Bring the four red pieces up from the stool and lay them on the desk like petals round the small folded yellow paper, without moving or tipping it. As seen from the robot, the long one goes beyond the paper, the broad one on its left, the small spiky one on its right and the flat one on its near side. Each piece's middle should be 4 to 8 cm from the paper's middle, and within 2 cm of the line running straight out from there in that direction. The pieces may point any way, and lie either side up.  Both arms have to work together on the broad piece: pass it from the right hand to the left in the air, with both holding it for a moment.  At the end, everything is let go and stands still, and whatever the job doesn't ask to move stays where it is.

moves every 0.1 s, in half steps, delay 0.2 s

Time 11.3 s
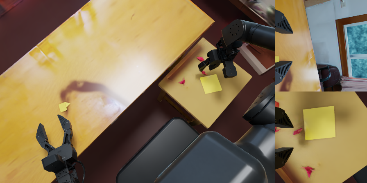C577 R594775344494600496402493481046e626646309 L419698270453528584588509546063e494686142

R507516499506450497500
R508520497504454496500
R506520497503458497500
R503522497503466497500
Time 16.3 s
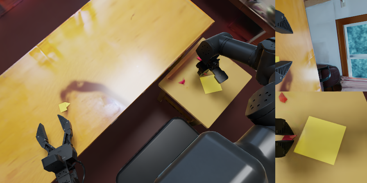C577 R597792345522597507417522448011e611663306 L419698270453528584588509546063e494686142

R501484499
R501466501
R501452501
R501468504
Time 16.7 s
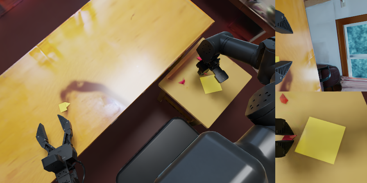C577 R597789345521597506417522448011e612662307 L419698270453528584588509546063e494686142

R503490503
hold
hold
hold
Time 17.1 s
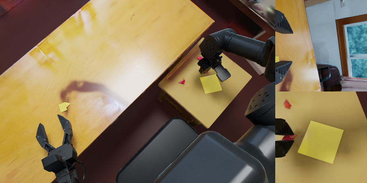C577 R597785345521597507417522448011e616659307 L419698270453528584588509546063e494686142

R497482494500502500490 L506500506
R493466487499506501490 L509502511499502501500
R477454472497518506490 L513502515499506504500
R463450455496530507490 L516502515499508507500
R450448442494538509490 L517506514499510510500
R444446434490544510490 L516504513497512511500e472490486
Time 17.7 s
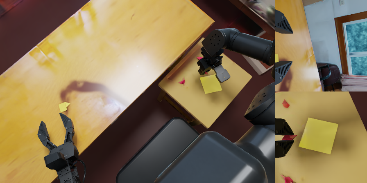C577 R593777341520598503412519457011e621656306 L421698272454528585589512544063e492686142

R442444434489546511490 L514506511496514513500e465488485
R444442440486546511490 L514504511496516516500
R446436449483546511490 L514506511496516516500
R446430461482544513490 L516504513496516516500
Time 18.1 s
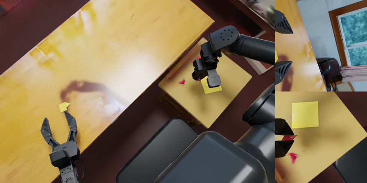C577 R580765328511599490401509487011e629652302 L424698275460525588591521535063e487684140

R449418481479542516490 L518504513496516516500
R455408497477540517490 L518504513496516516500
R458396523478538520490e520458506 L518506513496516516500
R461390534475536523490e514466503 L517504514496516516500
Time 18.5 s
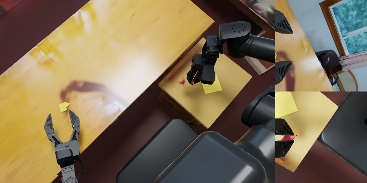C577 R568749321494596474402499519011e635646300 L428699277468523592592533523063e481682138

R464390548478534523490 L518504515497518514500
R461392551476532524490 L518504515499518516500
R451394550476534524490 L518506515496516516500
R442396550478536523490 L518506515496516516500
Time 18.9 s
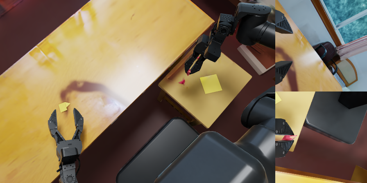C577 R558726327469587461411489545011e637641300 L432699280477522595589544511063e476680138

R427402534476538519490 L520502517497516517500
R415408520473540516490 L518506515496516516500
R401422501473540513490 L521502515496516516500
R394434488475542509490 L517502514497516517500
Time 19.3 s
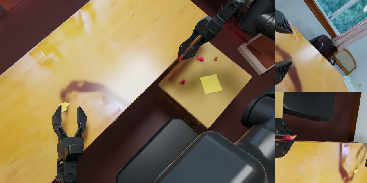C577 R545705335446572457429488570011e637641300 L437700283486522596584554499063e470679139

R387448472473540504490 L518502515499516516500
R382458465470536502490 L517504514497516514500
R381474458470532499490 L517504514496516516500
R378484458473530496490 L514502511497514517500
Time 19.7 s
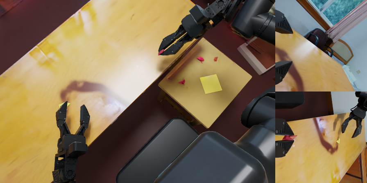C577 R522693333429561464456502590011e636641302 L441700286495523597576563489063e465678141

R378498456473526493490 L514500511497514514500
R378504458476524493490e411568536 L513502510497514511500
R374508460477522492490e386604519 L510500510499512513500
R365508454477520494490 L510502507499510513500
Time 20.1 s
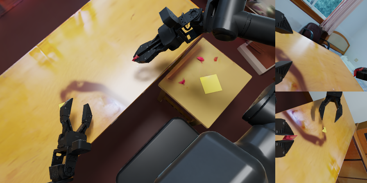C577 R498693325424557470480523595011e624643311 L445700288503525597567571479063e461677144

R368514457480518492490 L510502507499510510500
R372524453479516490490 L509504508497508509500
R385522448482514490490 L506502511497506509500
R399524446484512490490 L506502511499506507500
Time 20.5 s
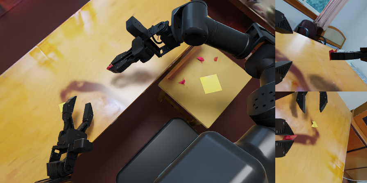C577 R473698317424559474498539592011e600662312 L447700290509527596560576474063e457676146

R423518447487508493490 L504504513500506506500
R443516447491504494490 L504506516499504504500
R466508455 L503504514
R481502459 L500502511
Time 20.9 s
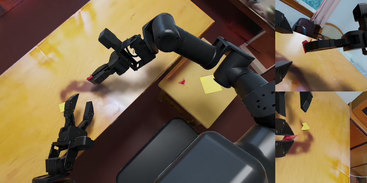C577 R455703308426562474509547588011e579671307 L449701292512528595554578470063e456676148

R493500479 L499504507
R497502489 L497502503
R499500496
R499500496
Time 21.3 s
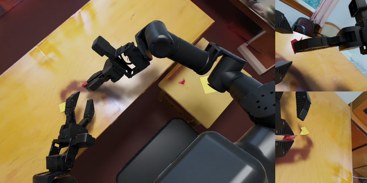C577 R451703302426562474509548587011e575673304 L449701294512528595554579470063e456677150

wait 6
L500504517503498497500
L499508533504496496500
L503512534
L503510531
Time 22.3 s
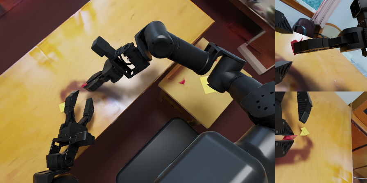C577 R451703302426562474509548587011e575673304 L448702296511527596555578471063e456678152

L504506527
L504506521
L504506516
L503504514
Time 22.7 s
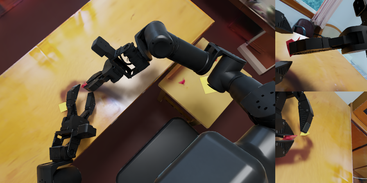C577 R451703302426562474509548587011e575673304 L449703302510526596556578472063e457681158

L501502507
hold
hold
hold
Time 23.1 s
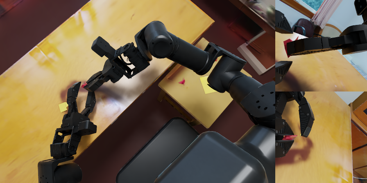C577 R451703302426562474509548587011e575673304 L449704304510526596556578472063e457681160

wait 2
L504502499500498500466
L507504499500498500466
L507500499501500499474
L504498501501502499488
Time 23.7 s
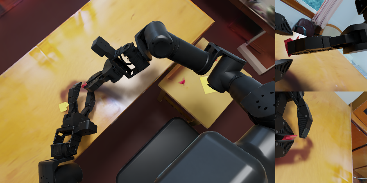C577 R451704302426562474509548587011e575673304 L449705304510527596556578473049e457681160

L504496501501502499488
L504496501500500500488
L504498501
L504498501
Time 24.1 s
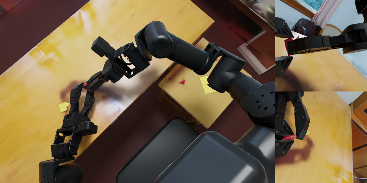C577 R451704302426562474509548587011e575673304 L449705304510527596556578473043e458681160

L504498501
L504498501
L504498501
L504498501
L503498500
L503498500
L503498500
L503498500
L503498500
L503498500
hold
R500500500499500499540
R500500500499500499540
R501502501500500500538
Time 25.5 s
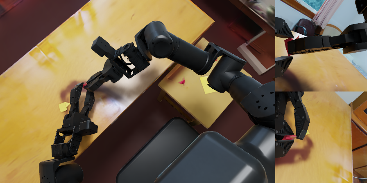C577 R451704302426562474509548587014e575673304 L449704304510527596556578473043e458681160

R503504503500502500519 L490506499
R503504503501502499508 L490506499
L493504499
L493502499
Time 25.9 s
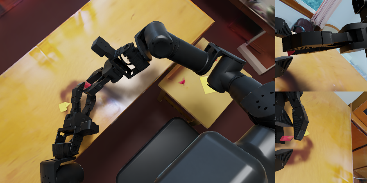C577 R451704302426562474509548587053e575674304 L451704304510526596556578473043e458682160

L496500499
hold
R517484506
R533472513
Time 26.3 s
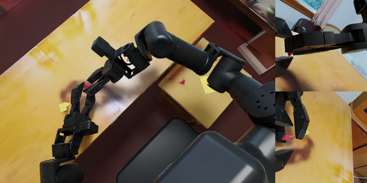C577 R451704302426562474510548587055e575674304 L450704304510527596556578473043e458682160

R550466524
R558464526
R578482529501512493500e569482518 L496500487499500499490
R596504530503520486500e588484511 L491500477497500497490
